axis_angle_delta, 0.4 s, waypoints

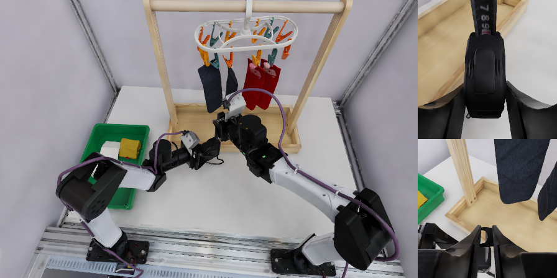R 381 -8 273, 82 55 -16, 56 -83 -3, 14. L 347 30 126, 55 -82 -14, -83 -56 2, 44. Camera -107 -13 889, 56 4 -83, 6 -100 -1

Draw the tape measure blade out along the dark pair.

right position: -0.5 -0.4 8.8; rotation: -0.29 -0.94 -0.20 0.4; gripper: 0.0
left position: 0.0 0.0 0.0; rotation: 0.51 -0.85 -0.14 0.2; gripper: 0.0
